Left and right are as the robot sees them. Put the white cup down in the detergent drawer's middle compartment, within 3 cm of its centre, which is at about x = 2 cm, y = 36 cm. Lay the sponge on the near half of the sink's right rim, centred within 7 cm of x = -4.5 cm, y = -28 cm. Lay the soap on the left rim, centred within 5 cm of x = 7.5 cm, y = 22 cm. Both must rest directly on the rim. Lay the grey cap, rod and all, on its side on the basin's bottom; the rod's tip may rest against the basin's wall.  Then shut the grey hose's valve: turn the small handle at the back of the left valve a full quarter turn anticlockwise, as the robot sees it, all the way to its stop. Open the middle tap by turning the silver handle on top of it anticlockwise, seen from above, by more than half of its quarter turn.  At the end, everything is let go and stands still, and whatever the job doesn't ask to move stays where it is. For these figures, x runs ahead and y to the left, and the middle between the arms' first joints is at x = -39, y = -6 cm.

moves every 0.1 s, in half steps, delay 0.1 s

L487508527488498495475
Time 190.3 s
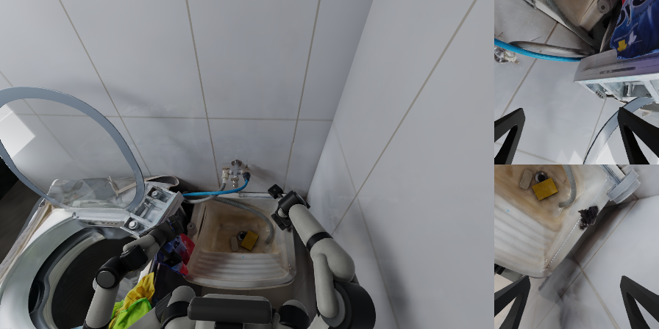C549 R535705361503595532579478557089e541626269 L425692347505565576414542470089e387718255

L477518551475498489475
L475516547477496491487
L484522543480494493500
L485532551473490491500
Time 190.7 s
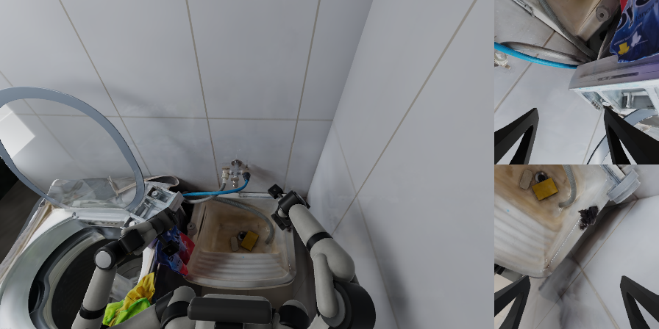C549 R535705361503595532579478557089e541626269 L422695355510573567417544464063e383712262

L486532543476492493500
L496536538478490495500
L498548542476486493500
L498546534478488495500
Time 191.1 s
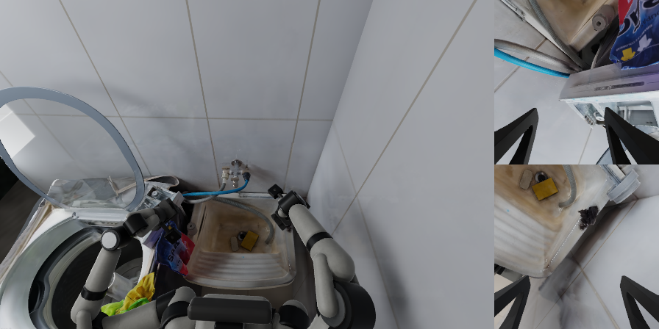C549 R535705361503595532579478557089e541626269 L421701364510583556423542451063e380706269

L502546528480486497500
L504554532476482495500
L503550522480488497500
L505550518480486499500
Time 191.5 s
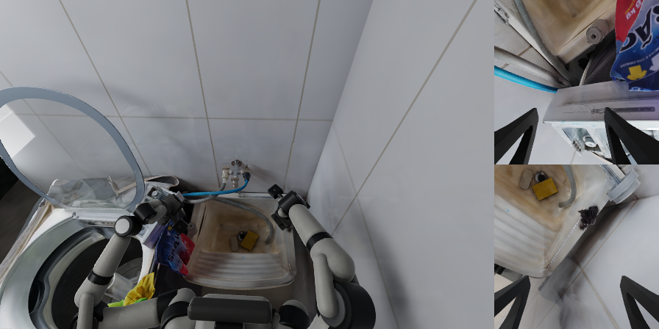C549 R535705361503595532579478557089e541626269 L422711371509590543431536438063e379702276

L507556522474478497500
L507546512480486499500
L506548506480486501500
L507556510476478501500
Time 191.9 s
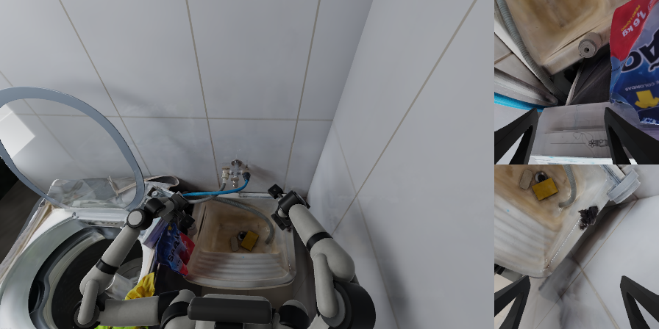C549 R535705361503595532579478557089e541626269 L423720375506595531440529425063e379698282

L512574507470474502500
L512578499470474504500e500460542
L512574495474474505500e502456542
L522556497482476507500
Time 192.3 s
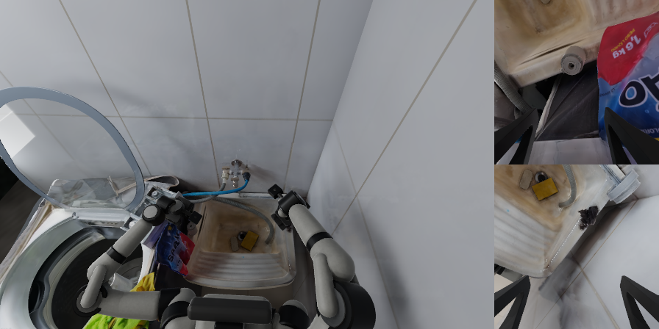C549 R535705361503595532579478557089e541626269 L424736375501599510457510410063e380693289

L516520505494486504500
L516544493488486505500
L518566491486476507500
L519562489486482509500e520460545
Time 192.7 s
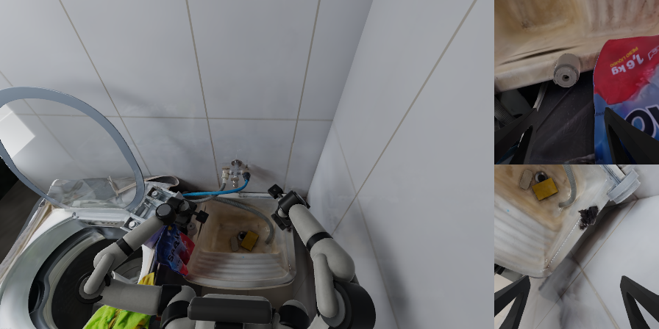C549 R535705361503595532579478557089e541626269 L427743376495600504470502405063e382687296

L524558497493482512500e531452556
L528552508499478516500
L527538509501488514500
L520542505499486514500
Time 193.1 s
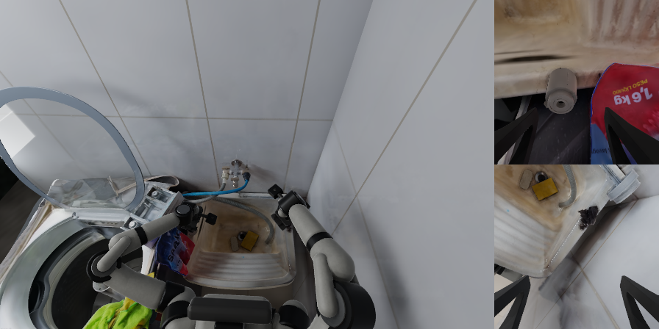C549 R535705361503595532579478557089e541626269 L431755376487599498485496401063e389679308

L519538511501482514500e549480557
L523532513503488514500e553478555
L513522509503492510500
L505518512502490508500
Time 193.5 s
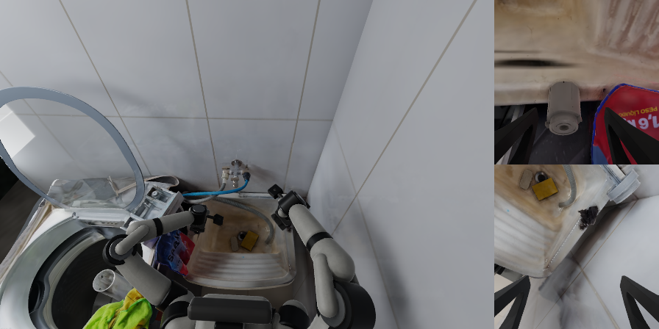C549 R535705361503595532579478557089e541626269 L435761377478597497496496400063e398676317

L503520510502490508500
L504518508502492508500e531490526
L504516508502494506500e529486522
L499512510502494508500
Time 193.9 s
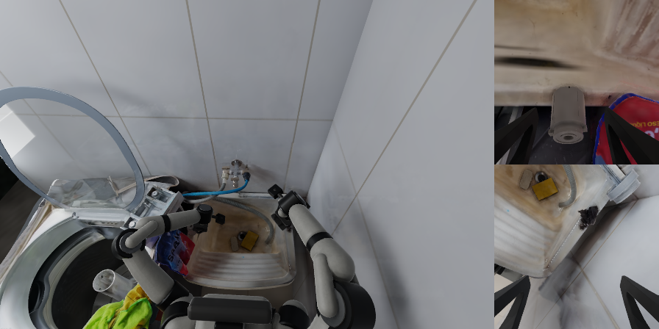C549 R535705361503595532579478557089e541626269 L435765379473596497502498400063e403677322

L499508512504492506500
L500512508502492504500
L504512502
L504506500e508494506
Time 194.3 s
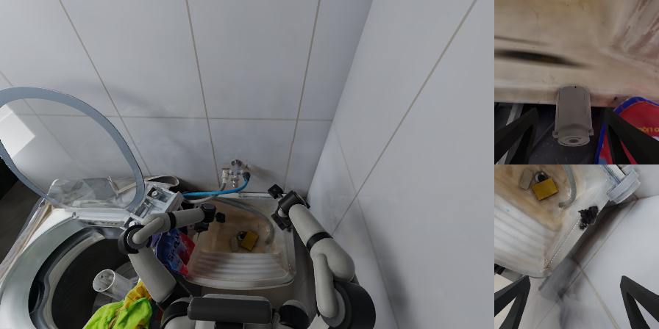C549 R535705361503595532579478557089e541626269 L434767381468595498508500400063e406676325

Le506492504
hold
hold
hold
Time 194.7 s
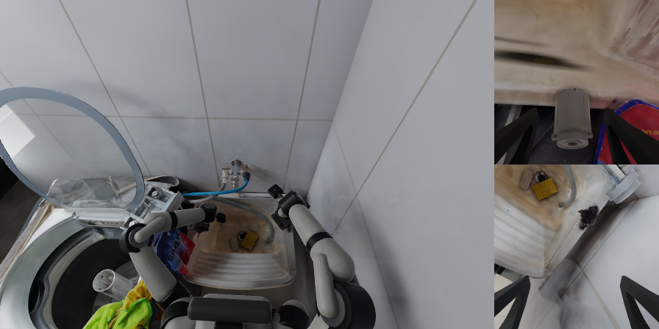C549 R535705361503595532579478557089e541626269 L435767381469595498508500400063e407676326

hold
hold
hold
L484502499
L470504498
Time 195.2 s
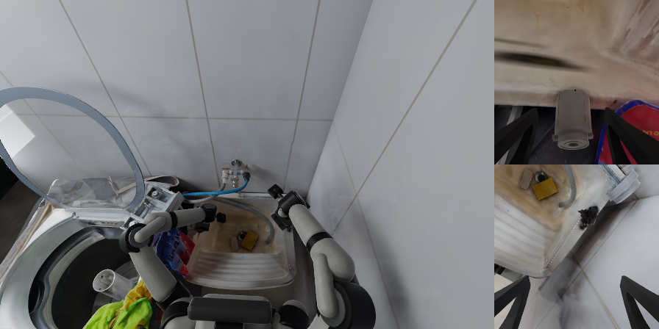C549 R535705361503595532579478557089e541626269 L435767381469595498508500400063e407676326

L466504498
L484500499
L488498501502502502500e500486498
L486498501e502484498
